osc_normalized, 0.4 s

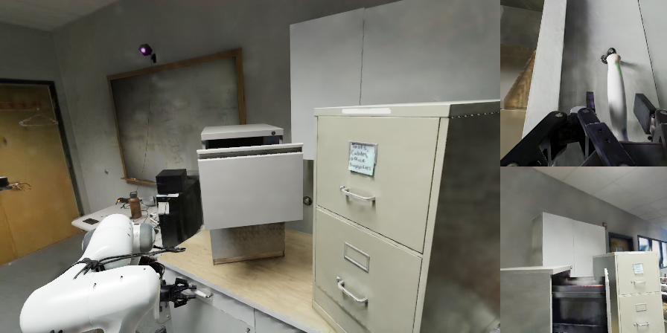R 510 278 -81, 67 -73 -14, -19 1 -98, 45. Camera -197 -536 781, 82 52 -23, 53 -85 -5

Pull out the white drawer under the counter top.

[0.005, -0.004, -0.002, -0.005, -0.004, 0.004, 0.23]
